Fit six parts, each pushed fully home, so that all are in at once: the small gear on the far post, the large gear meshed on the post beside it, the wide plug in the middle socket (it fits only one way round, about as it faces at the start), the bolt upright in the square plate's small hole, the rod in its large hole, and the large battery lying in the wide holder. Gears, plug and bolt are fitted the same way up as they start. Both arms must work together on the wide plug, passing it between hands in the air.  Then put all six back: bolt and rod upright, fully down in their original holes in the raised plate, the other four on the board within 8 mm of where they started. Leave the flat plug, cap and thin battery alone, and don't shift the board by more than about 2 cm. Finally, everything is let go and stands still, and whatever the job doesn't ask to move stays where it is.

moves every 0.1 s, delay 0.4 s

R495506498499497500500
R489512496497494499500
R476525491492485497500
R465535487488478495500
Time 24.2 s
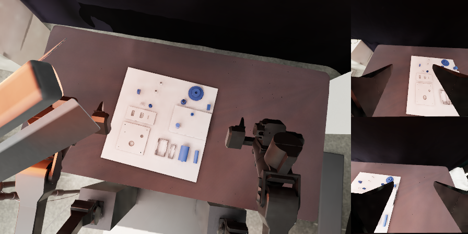C580 R558670282507566574600499491087 L438670293511564577599500487086

R457544483482470492494
R454547481479465489494
R454549481478461487494
R455549481477460485500
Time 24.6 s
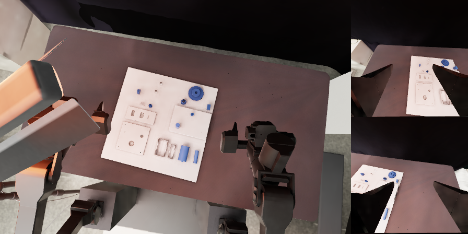C580 R552677279500572570600496505086 L438670293511564577599500487086

R455549481478460484495
R456548481480460483500
R458547482483463483500
R458546482485465483500
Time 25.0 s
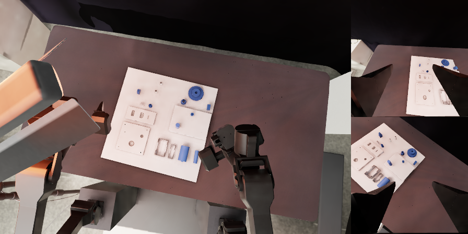C580 R534697270484590541584490554078 L438670293511564577599500487086

R466537486490473488500
R474528490494480492500
R484516494497489496500
R490510496498494498500
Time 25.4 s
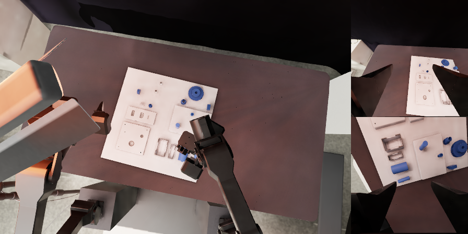C580 R517716261493599508541496591075 L438670293511564577599500487086

R496503500
hold
hold
hold
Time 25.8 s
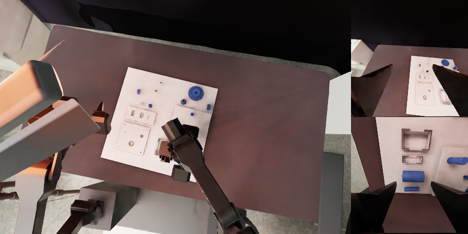C580 R508726256503600498517501599075 L438670293511564577599500487086

hold
R500506500500502500500
R500512500
R501515500500503500500
R501515500500504500500
R500510500
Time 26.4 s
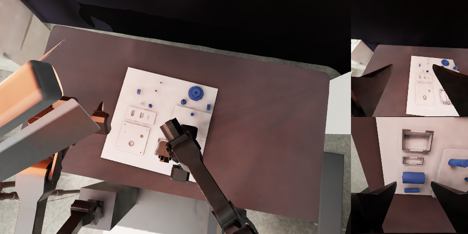C580 R507728256503600498517501599075 L438670293511564577599500487086

R500505500
R500502500500500499473
R500501500500500499473
R500500500500500500486
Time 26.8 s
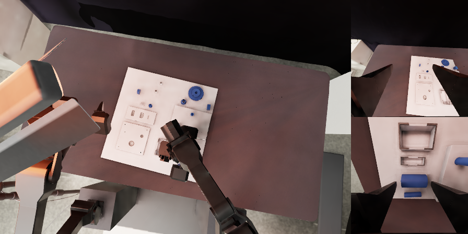C580 R507733256503600498521501598075 L438670293510564576599500487086

R500500500500500500494
R500500500500500500494
R500500500500500500494
R500500500500500500504
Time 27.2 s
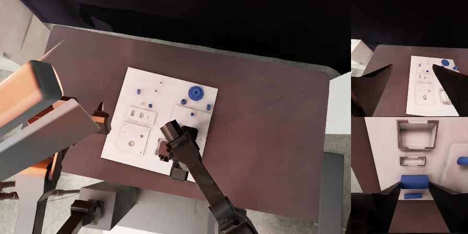C580 R507734256504600498521501598055 L438670293510564576599500487086

hold
R500493500
R499485500
R486480504
R474480507500499501500
R460488511500500501500
R452495513500503500500
R460500510
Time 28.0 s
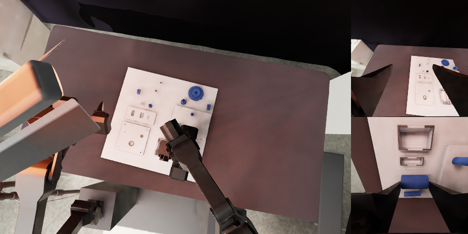C580 R506730257504600498521501598055 L438670293510564576599500487086

R473501507
R488503504
R496503502
hold
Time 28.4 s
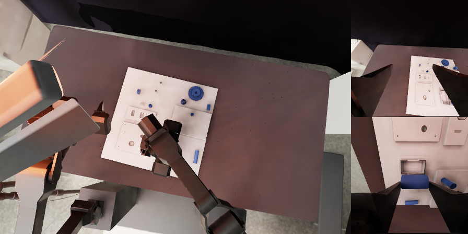C580 R491726261504600498523501597055 L438670293510564576599500487086

hold
hold
hold
R500503500
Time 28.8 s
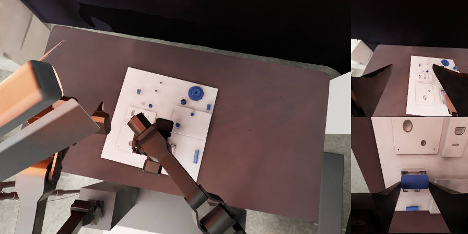C580 R486727262504600498523501597055 L438670293510564576599500487086

R501506500
R500510500
R500511501
R500512501
R500512500
R500509500
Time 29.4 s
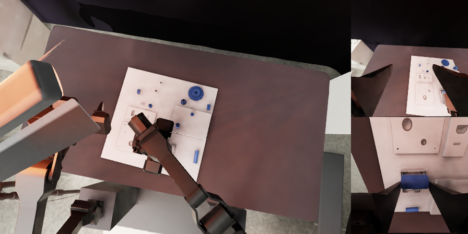C580 R486729262504600498523501597055 L438670293510564576599500487086

R500505501
R500502501
hold
hold
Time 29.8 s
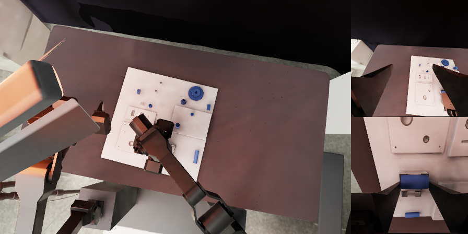C580 R486733262504600498523501597055 L438670293510564576599500487086

hold
R500501500500499500520
R501501500500499500520
R501494500500500500512
R500485500
R501477502500501501500 L493500501500498500500
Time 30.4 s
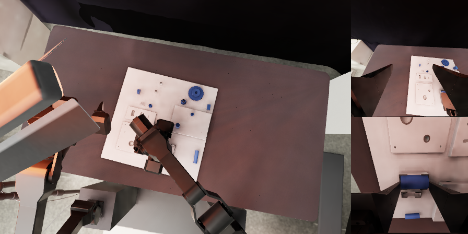C580 R486734262504600498523501597058 L438670293510564576599500487086

R502474503 L485499502500495500500
R508482512501511502487 L474498504500492500500
R514491519502521503487 L467497505500489500500
R520497527503534505478 L464497506500488500500
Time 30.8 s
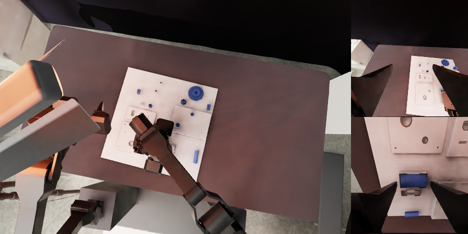C580 R486731262504600498523501597073 L438670293510564577599500487086

R523497531504542507487 L464497506500489500500
R523497533505543507479 L465496505501489500500
R523498532504540506500 L465497505500489500500
R517501524503527504492 L471497505500491500500
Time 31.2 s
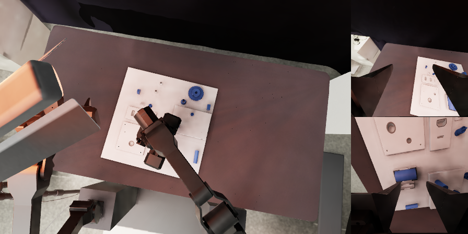C580 R490725268501600499542500591053 L427670295501564577600500499086

R513506517502517502506 L475498504500493500500
R506514508501507501500 L486499502500496500500
R502519502 L493499501
R500514500 L498499501
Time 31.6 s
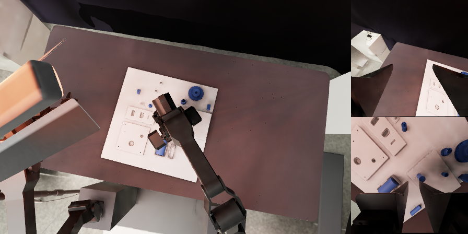C580 R498725281494600507584501554028 L413669297489564576599500514086

R500507500
R500501500500499500479 L500498500
R501501500500500500479
R500500500500500500491
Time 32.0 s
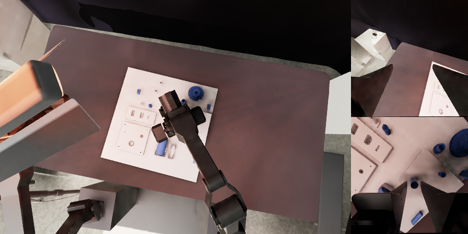C580 R500730285494599509590501545029 L408669298485564575598500520086

hold
hold
hold
R500500500500500500504
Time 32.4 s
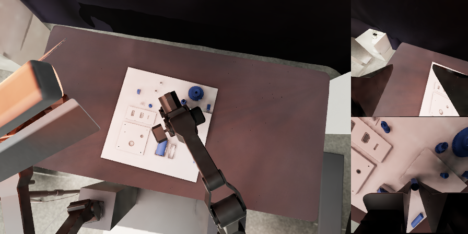C580 R500731285494599509589501545013 L408668298485564575598500520086

R501491500
R501483500
R492482498502497501500
R484486494502495501500
R464493485504490502500
R448496479507486504500
R437498475508483506500
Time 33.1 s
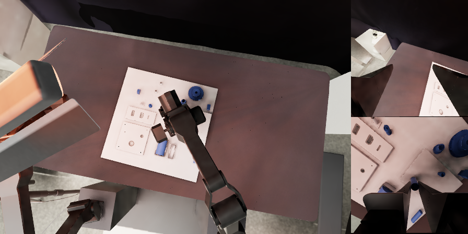C580 R500727284494599509589501546013 L408668298485564575598500520086

R435499475509483507500
R437498475508484507500
R441498476507485506500
R459503483504490504500
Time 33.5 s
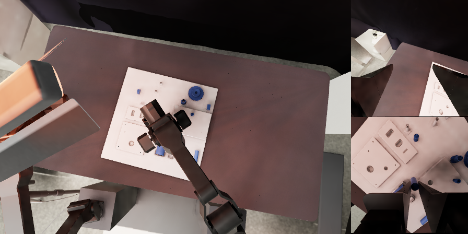C580 R484725278489598514581501559013 L408668298485564575598500520086

R475507491502494502500
R490508497
R496505499
hold
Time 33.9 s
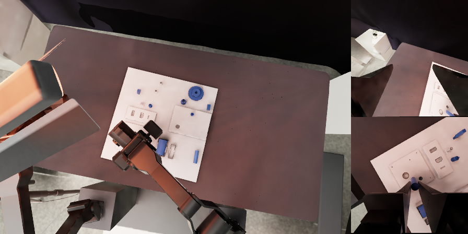C580 R460725267477595519566501575013 L408668298485564575598500520086

hold
hold
hold
R501503500
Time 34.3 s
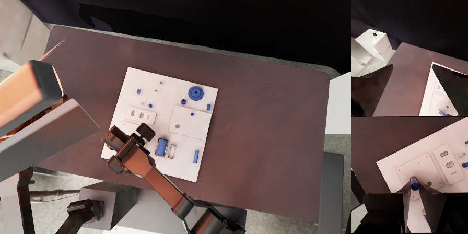C580 R456728266475595519563501577013 L408668298485564575598500520086

R501506500501500501500
R501505499
R501502499
R500501499498500499500
R500501499497500498500
R498500501494500493500
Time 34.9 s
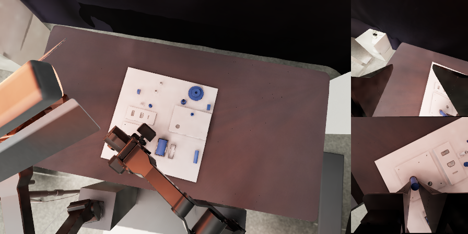C580 R456729266475595520563501577013 L408668298485564575598500520086

R497502502491500489500
R497504503491500489500
R497506503492500491500
R498504502495500495500
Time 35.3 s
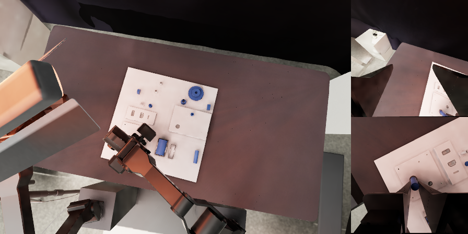C580 R456730266477596518563501577013 L408668298485564575598500520086

hold
hold
hold
R500501500500500500518
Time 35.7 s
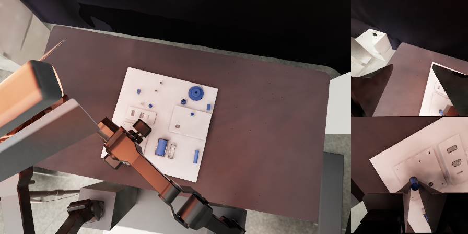C580 R455731267490599507564501577013 L408668298485564575598500520086

R499501500500500500518
R500491499500500500511
R500478500
R507479504500502500500
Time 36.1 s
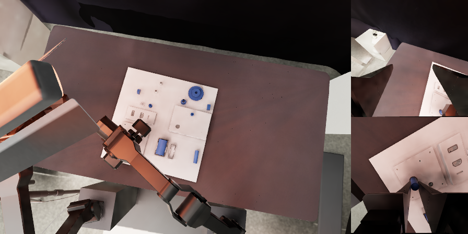C580 R455731267491599506564501577016 L408668298485564575598500520086

R514484507500503500500
R532493516500508499500
R546498521500512499500
R556501526499515499500
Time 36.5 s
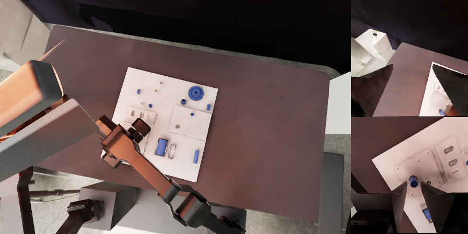C580 R456727267491599506564501577029 L408668298485564575598500520086

R558500528498516499500
R559499528498516499500
R560499528498516499500
R560500528498517499500
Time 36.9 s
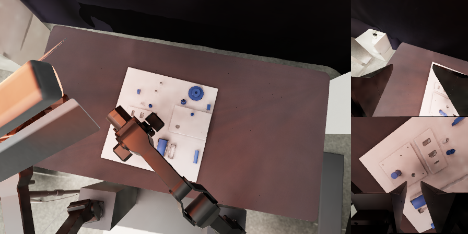C580 R469725274493600506573501569029 L408668298485564575598500520086

R559499528498517498500
R551500524499515499500
R545501521499513500500
R527513513499508500500
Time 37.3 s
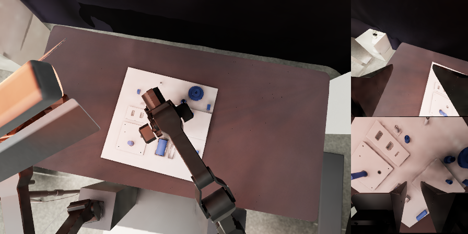C580 R493725286496600505587501550029 L408668298485564575598500520086

R513524507500504500500
R502524501
R501518500
R501509501
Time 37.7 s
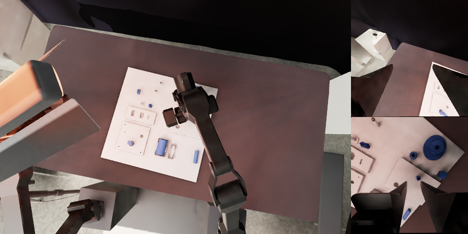C580 R513726296498600503595501532029 L408668298485564575598500520086

R500504500
R500502500500500500477
R500500500500500500477
R500500500500500500490
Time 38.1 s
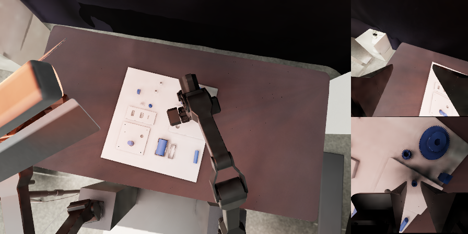C580 R514734297498600503595501530029 L408668298485564575598500520086

hold
hold
hold
R500491500
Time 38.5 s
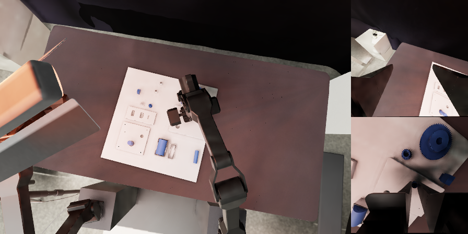C580 R514735297498600503595501530009 L408668298485564575598500520086

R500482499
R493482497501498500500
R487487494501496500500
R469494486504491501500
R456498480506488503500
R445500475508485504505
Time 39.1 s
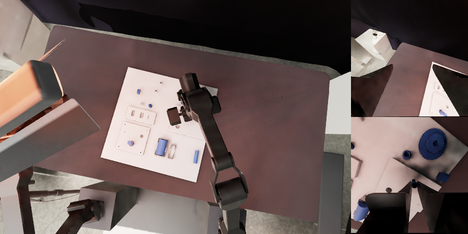C580 R514731296498600503595501531009 L408668298485564575598500520086

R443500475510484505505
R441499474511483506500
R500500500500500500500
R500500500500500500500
